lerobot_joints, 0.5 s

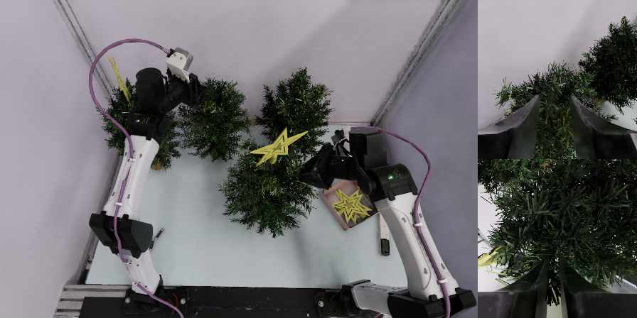R joints 14 79 93 -57 -34 57, 282 -112 353, 45 69 -56, -23 -52 -82, 12. L joints -9 108 123 -20 25 3, 532 159 436, 83 -55 -8, -55 -83 0, 38. Camera -82 33 980, 55 2 -84, 2 -100 -1
{"right_j1.pos": 14.2, "right_j2.pos": 78.5, "right_j3.pos": 92.6, "right_j4.pos": -56.8, "right_j5.pos": -33.8, "right_j6.pos": 56.8, "right_grip.pos": 14, "left_j1.pos": -8.7, "left_j2.pos": 108.5, "left_j3.pos": 122.7, "left_j4.pos": -19.8, "left_j5.pos": 25.1, "left_j6.pos": 2.6, "left_grip.pos": 43}

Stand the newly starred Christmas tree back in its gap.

{"right_j1.pos": 14.2, "right_j2.pos": 78.3, "right_j3.pos": 92.5, "right_j4.pos": -56.3, "right_j5.pos": -34.9, "right_j6.pos": 57.1, "right_grip.pos": 0, "left_j1.pos": -8.7, "left_j2.pos": 108.5, "left_j3.pos": 122.7, "left_j4.pos": -19.7, "left_j5.pos": 25.1, "left_j6.pos": 2.6, "left_grip.pos": 43}
